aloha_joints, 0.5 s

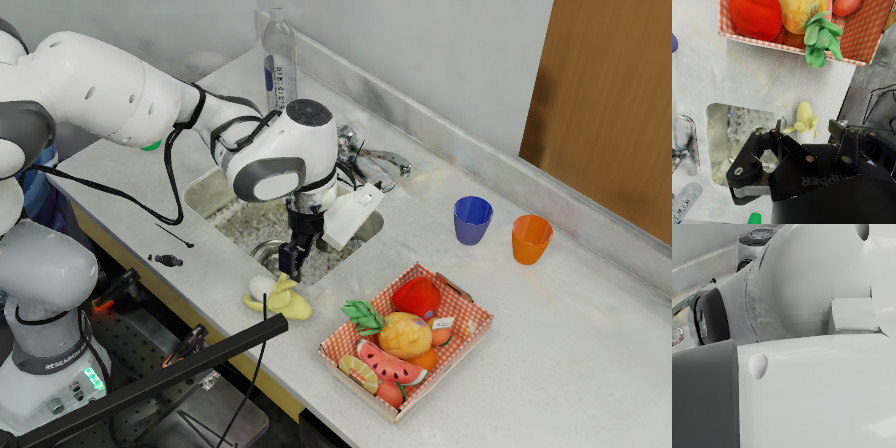R joints 16 -9 -47 -145 -11 137 -122, 380 -230 137, -4 -2 -100, -99 -17 4, 80. Camera -265 -872 1288, 49 44 -75, 67 -74 0
[0.275, -0.150, -0.815, -2.524, -0.195, 2.383, -2.125, 0.91]

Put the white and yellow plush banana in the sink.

[0.252, -0.232, -0.821, -2.619, -0.247, 2.435, -2.164, 0.91]
